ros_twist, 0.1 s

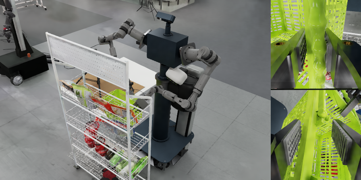R 113 -231 -148, 36 82 -45, 72 6 69, 39. L 236 -79 -170, 4 -53 -85, -7 85 -53, 18. Camera 1488 1054 1192, -61 -55 -56, -67 74 0

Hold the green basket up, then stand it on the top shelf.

right_twist: {linear: {x: -0.033, y: -0.031, z: 0.041}, angular: {x: 0.00, y: 0.00, z: 0.00}}
right_gripper: {position: 0.045}
left_twist: {linear: {x: 0.000, y: 0.000, z: 0.000}, angular: {x: 0.00, y: 0.00, z: 0.00}}
left_gripper: {position: 0.000}
